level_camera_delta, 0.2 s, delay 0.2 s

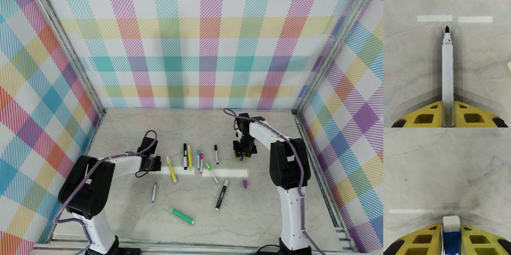R 224 849 507, -3 100 0, 100 3 -3, 12. L -197 854 473, 2 89 45, 100 -1 -3, 9. Camera 868, -1 77 63, 100 2 0

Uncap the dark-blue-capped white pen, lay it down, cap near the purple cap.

R507505491496499498488 L497503497498499501491
